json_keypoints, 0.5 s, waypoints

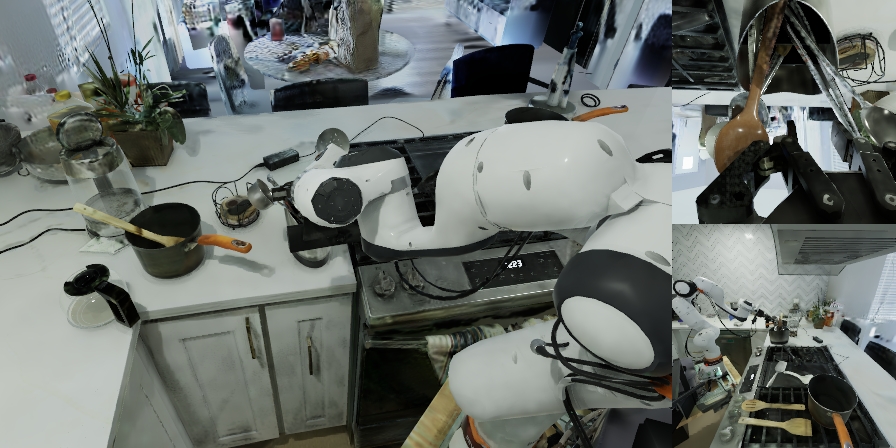R 544 -77 224, 70 -48 -53, 58 82 1, 40. Camera 0 452 769, 49 -58 -65, -77 -64 0
{"arm": {"points": [459.9, -18.5, 286.7, 526.5, -101.1, 223.3, 561.1, -52.1, 224.2]}}

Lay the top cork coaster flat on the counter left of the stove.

{"arm": {"points": [492.7, 25.3, 391.5, 558.4, -48.5, 317.1, 578.4, 6.9, 304.2]}}
